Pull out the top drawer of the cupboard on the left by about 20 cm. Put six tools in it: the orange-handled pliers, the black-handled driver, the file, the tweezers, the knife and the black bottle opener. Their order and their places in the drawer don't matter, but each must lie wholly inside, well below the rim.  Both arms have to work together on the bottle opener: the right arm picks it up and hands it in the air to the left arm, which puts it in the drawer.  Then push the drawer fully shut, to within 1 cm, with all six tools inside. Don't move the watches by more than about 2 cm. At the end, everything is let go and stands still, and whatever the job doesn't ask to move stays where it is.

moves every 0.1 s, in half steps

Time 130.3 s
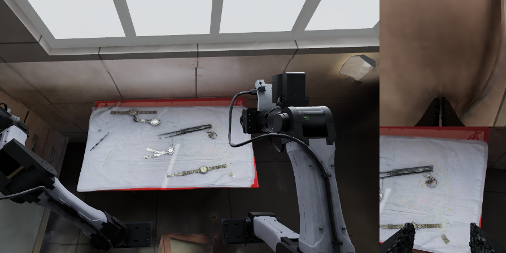C563 R544639323482586548598514512049 L310680322413549495549587504005

L477486524514508502500
L477486524514508502500
L477486524514508502500
L491482522513508504525
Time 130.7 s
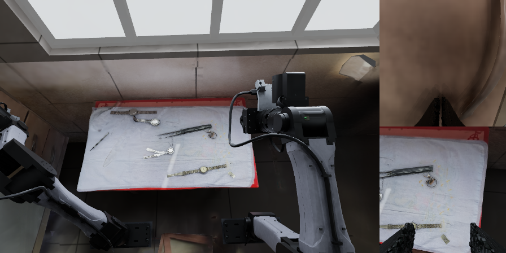C563 R544639323482586548598514512049 L310680322413550494549587504005

L506476521515508505525
L539454517516508508515
L566428511520506511500
L592406507518504510500
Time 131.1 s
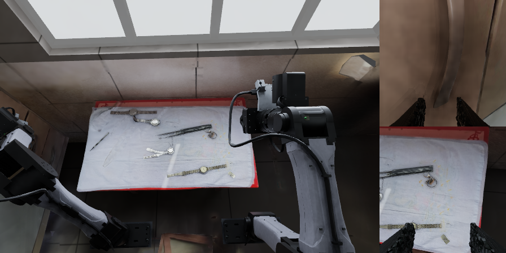C563 R544639323482586548598514512049 L317685319416554494554584500030

L597380517523504514500
L578390519523502514500
L558420509518500510500
L531454502513498504500
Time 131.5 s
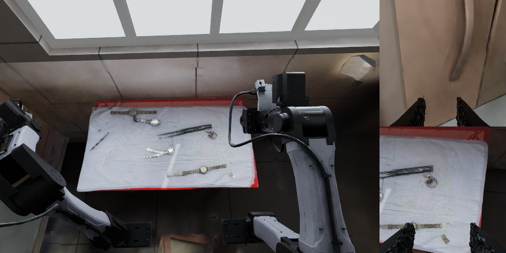C563 R544639323482586548598514512049 L327672322413549500549587504030

L519474500508498501500
L513474504508500501500
L513470506509502503500
L512470508509502503500
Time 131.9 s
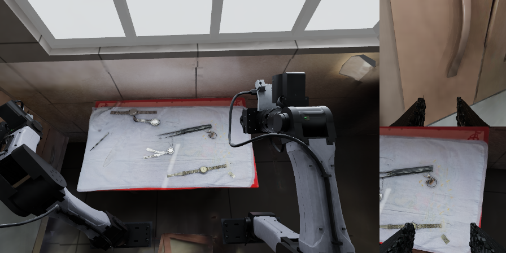C563 R544639323482586548598514512049 L329673320413549498549587504030

L511470510509502503500
L509466511511502504500
L506472508509502503500
L503484505
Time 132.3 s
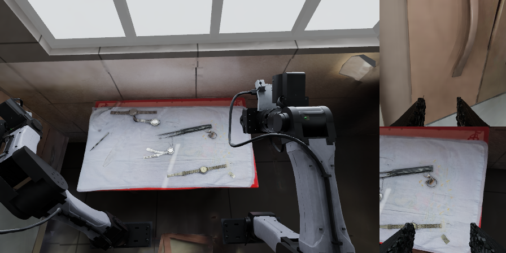C563 R544639323482586548598514512049 L330669321412547500547588508030

L501498504
L501506504
L501508504
L501506504
L501506504
L501506504
L501506504
L499506502
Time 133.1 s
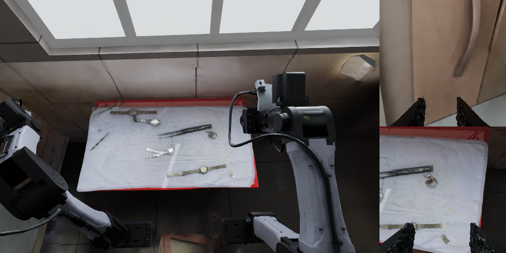C563 R544639323482586548598514512049 L330668321412548501547588508030

L499504502
L499504502
L499504502
hold
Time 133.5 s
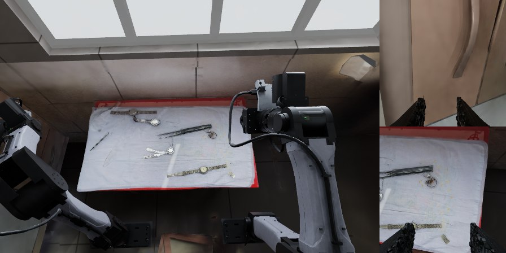C563 R544639323482586548598514512049 L330668322412548501548587508030

hold
hold
hold
hold
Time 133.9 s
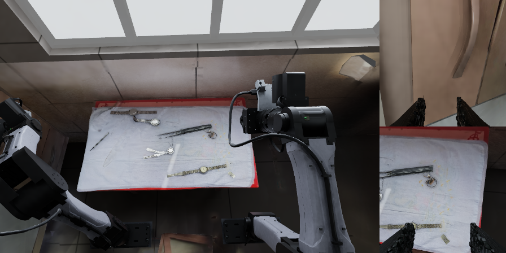C563 R544639323482586548598514512049 L330668322412548501548587508030

hold
hold
hold
hold
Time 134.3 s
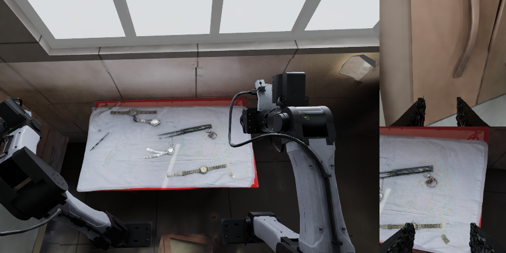C563 R544639323482586548598514512049 L330668322412548501548587508030

hold
hold
hold
hold
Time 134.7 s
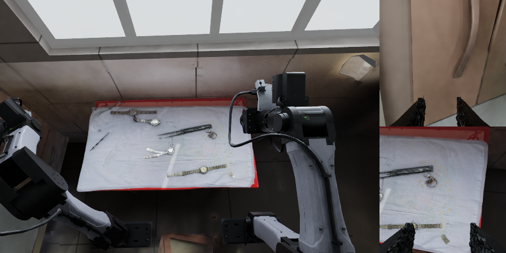C563 R544639323482586548598514512049 L330668322412548501548587508030

done
